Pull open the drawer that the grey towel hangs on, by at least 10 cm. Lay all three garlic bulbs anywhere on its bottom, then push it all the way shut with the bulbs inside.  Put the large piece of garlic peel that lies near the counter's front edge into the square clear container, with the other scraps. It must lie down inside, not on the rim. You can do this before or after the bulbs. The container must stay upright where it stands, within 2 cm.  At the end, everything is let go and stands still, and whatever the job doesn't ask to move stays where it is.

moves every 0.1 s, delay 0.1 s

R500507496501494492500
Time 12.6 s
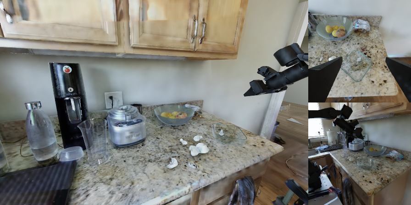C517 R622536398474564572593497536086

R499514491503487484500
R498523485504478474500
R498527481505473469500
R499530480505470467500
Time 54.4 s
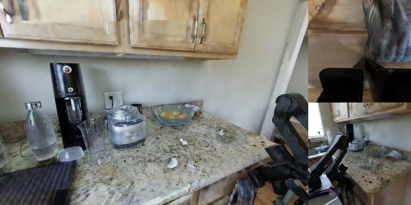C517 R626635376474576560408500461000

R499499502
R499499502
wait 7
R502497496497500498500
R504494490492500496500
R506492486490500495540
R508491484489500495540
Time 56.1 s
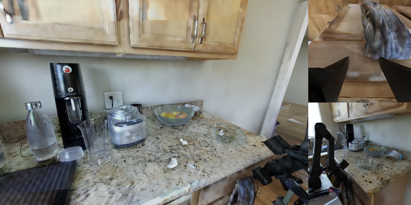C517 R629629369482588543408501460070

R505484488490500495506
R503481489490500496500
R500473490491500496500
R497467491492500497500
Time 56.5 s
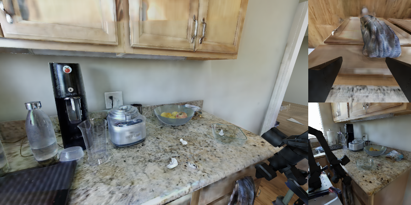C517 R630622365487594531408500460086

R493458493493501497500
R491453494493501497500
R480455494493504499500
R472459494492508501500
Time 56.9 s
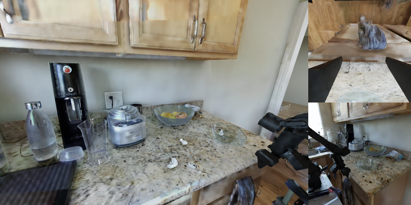C517 R626605363490597521408500461086

R457470494491514504500
R447480496491517507500
R438489496490520508500
R436493496490521508500
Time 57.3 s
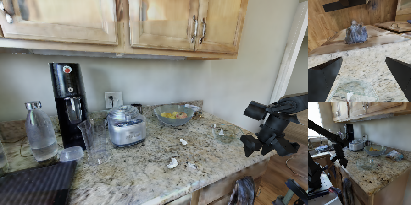C517 R604593362486598512402488484086

R435494497490523507500
R435494497489523507500
R435493497489522507500
R435494496488521506500
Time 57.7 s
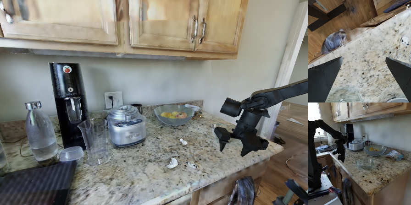C517 R578591362479598504404478517086

R435494496488521505500
R434494497487521505500
R435493497487521505500
R435493497487521505500
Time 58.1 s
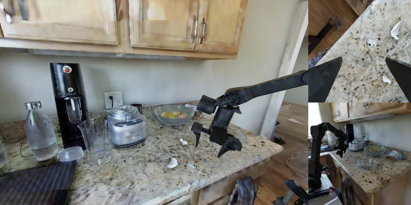C517 R555590362472596497413476543086

R439493496487519504500
R444495497488517503500
R460497498491513501500
R473498499494509500500
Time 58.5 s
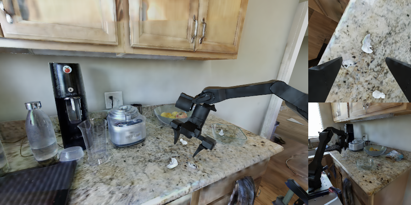C517 R530588361465593490430482569086

R488500499497504500500
R497501500
R501502499
hold
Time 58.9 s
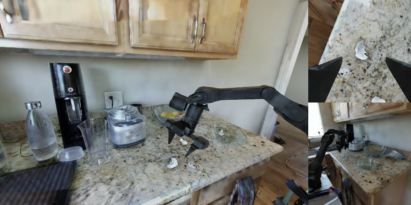C517 R526588361464593488433483572086

R501501499
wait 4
R498508500499497501488
R496515498498494502488
R493526498497493502500
R491533497497493502500
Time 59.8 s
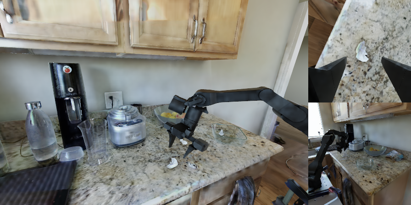C517 R526592360464592485430484569073

R491531497498496502500
R492524497
R494518498
R495515497
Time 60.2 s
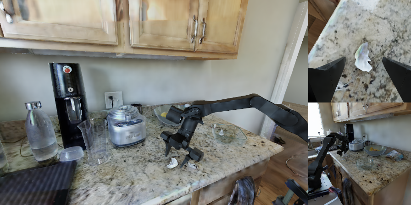C517 R522604359462591481427484566073

R498508499500500499460
R500503500500500499460
R500501501501500500460
R500500501501500500462
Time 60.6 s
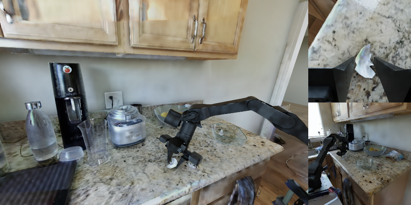C517 R522606358463591481426484566026

R500500500500500500474
R500500501500500500476
R500500500500500500476
R500500500500500500476
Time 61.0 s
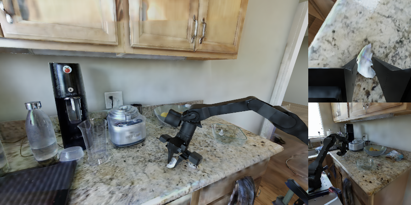C517 R522606358463591481426484566025

R503491502
R506482503
R514472508
R521467512501500499490
R535476520502500496490
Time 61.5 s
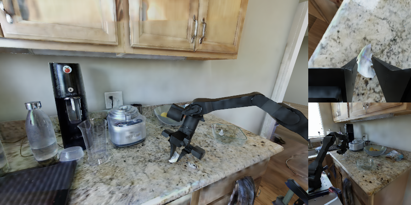C517 R525598360463591481427484566025

R543485525503500494490
R552493531504500493490
R555494532504499492490
R557495534504499492490
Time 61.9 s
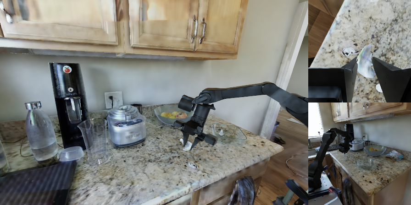C517 R543591371471594485425487565025

R558495534504500492490
R558494533504500492490
R558494533504499492490
R558494533504499492490
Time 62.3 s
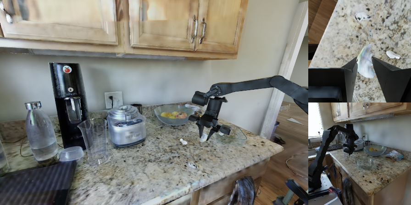C517 R566589384481598489424492564025

R557494533504500492490
R557494534504500492490
R557494534504499492490
R554494532504499492490
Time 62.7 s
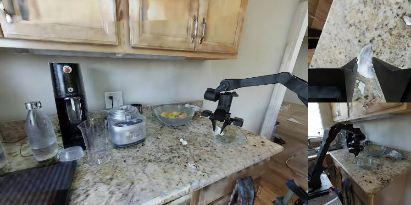C517 R589586397492599494423498564025

R550494529504500493490
R535495520503500495490
R524496514502499497490
R511498506
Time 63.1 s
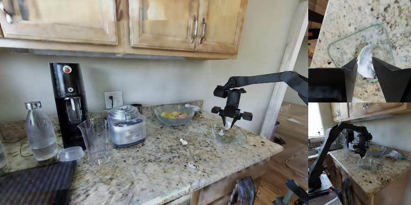C517 R607584407500600498422501563025

R503500502
hold
hold
hold
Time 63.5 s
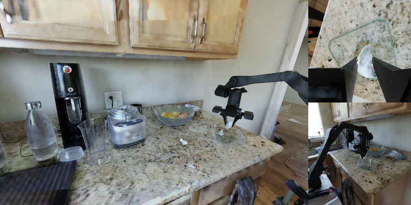C517 R609583408501600499422501562024

hold
R500507500
R501516500
R501528499
R500534500
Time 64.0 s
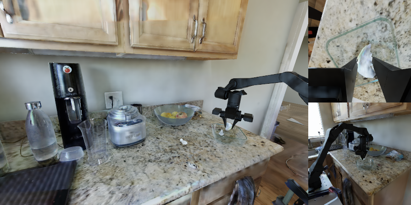C517 R609588408501600499422501562024

R500531500
R500524500
R500517500
R500515499
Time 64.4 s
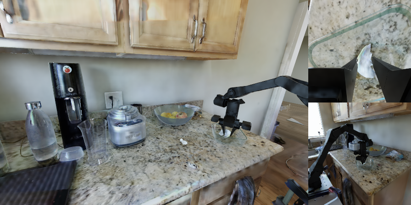C517 R609599408501600499422501562024

R499509499500500500526
R500503499499500500526
R500500500500500500524
hold
